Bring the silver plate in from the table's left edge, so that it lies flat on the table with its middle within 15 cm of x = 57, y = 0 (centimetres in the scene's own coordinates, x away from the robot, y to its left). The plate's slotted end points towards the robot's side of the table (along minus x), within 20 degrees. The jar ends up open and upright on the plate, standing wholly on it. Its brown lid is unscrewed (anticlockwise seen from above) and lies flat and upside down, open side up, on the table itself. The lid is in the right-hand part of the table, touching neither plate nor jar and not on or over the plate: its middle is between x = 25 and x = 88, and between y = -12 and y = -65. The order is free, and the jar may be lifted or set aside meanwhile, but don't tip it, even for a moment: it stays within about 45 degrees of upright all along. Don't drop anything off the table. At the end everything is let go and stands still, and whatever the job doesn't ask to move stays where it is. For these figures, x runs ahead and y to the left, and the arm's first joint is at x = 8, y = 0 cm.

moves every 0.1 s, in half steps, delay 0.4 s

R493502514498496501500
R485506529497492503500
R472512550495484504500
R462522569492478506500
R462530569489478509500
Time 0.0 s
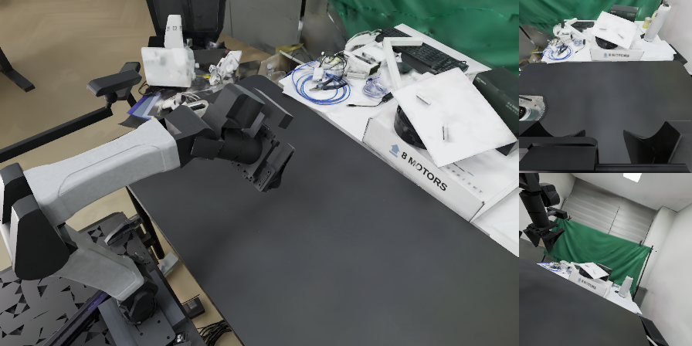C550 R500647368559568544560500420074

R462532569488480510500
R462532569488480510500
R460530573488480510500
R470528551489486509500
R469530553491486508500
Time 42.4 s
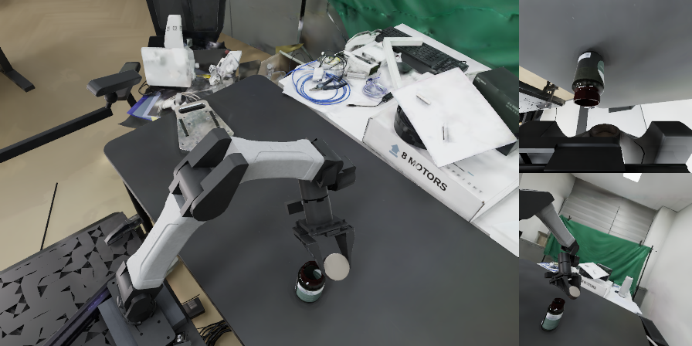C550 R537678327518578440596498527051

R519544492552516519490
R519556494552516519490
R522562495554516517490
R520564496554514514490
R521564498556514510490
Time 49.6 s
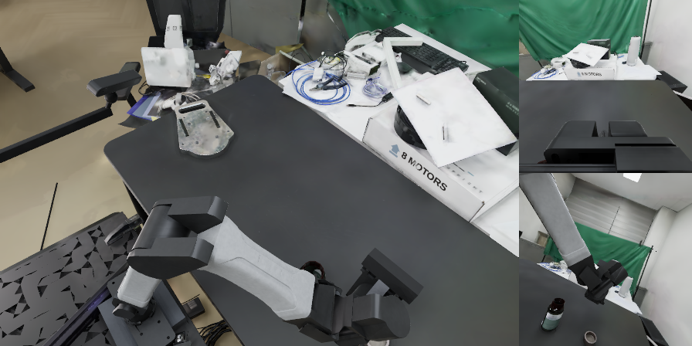C550 R558677322566534567569507428000

R465478558491508505500
R457478573490506506500
R466478555493506504500
R465480551493506504500
R459484553491506505500
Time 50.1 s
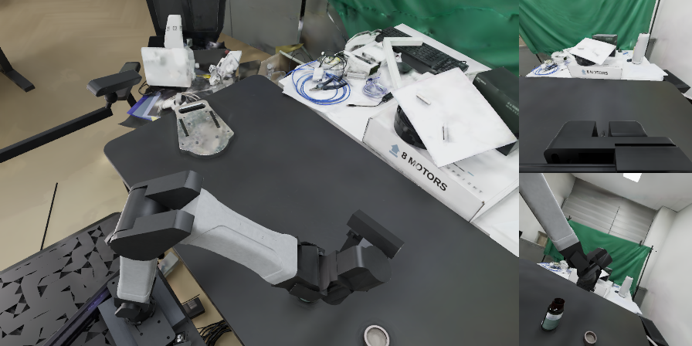C550 R553674335565540565569503428000

R450484568491504505500
R460484552493504501500
R457486545493504501500
R448492544491502502500
R437494559491498502500
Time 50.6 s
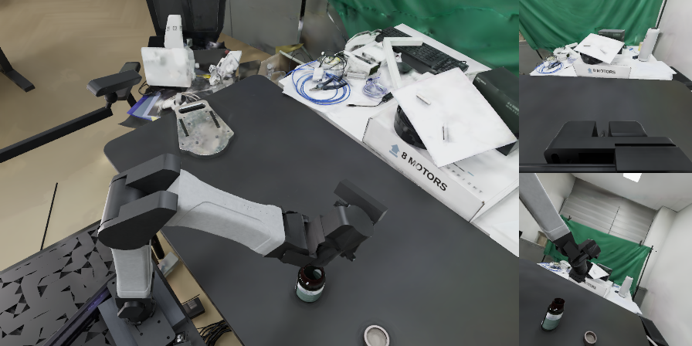C550 R547672349563545563570504429000

R449492545493498501500
R449496538493498501500
R441500539493496501500
R428504551493492501500
R440500540494494500500
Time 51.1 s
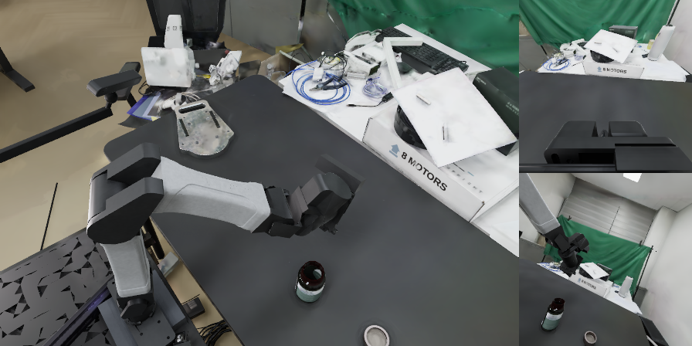C550 R539671362559549564573503431000

R443500538494494500500
R440500540494494500500
R429502552494490500500
R443500538494494500500
R445500534494494500500
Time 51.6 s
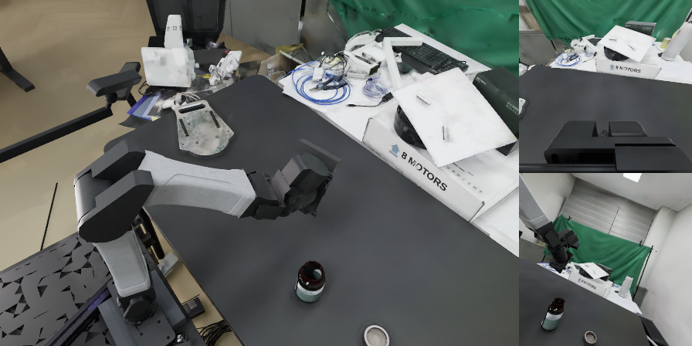C550 R529673373554551567577502436000

R442502536493494498500
R428504548493490498500
R442502533494494500500
R446500532496494498500
R443500535496494498500
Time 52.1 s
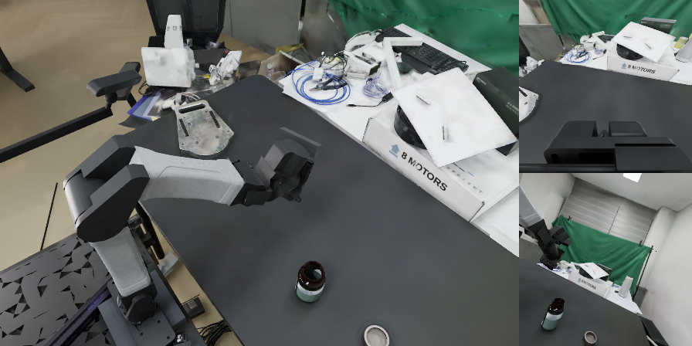C550 R519674383548554569582501442000

R429504547494492500500
R445500534496494498500
R448502531494496500500
R446506535493494498500
R434508548493490498500
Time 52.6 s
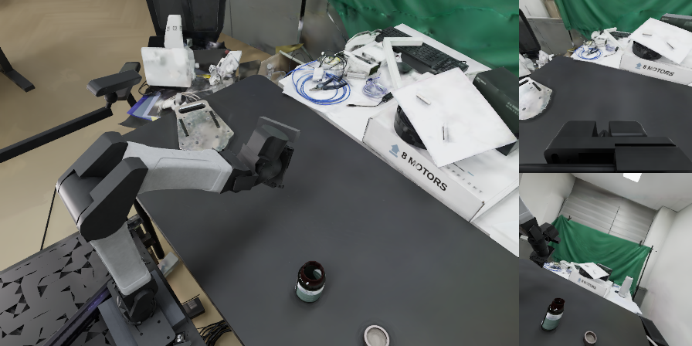C550 R508676394541556572587501450000

R449508535494494500500
R455510533493496501500
R454512542493496501500
R443510556494490500500
R458498546496494498500
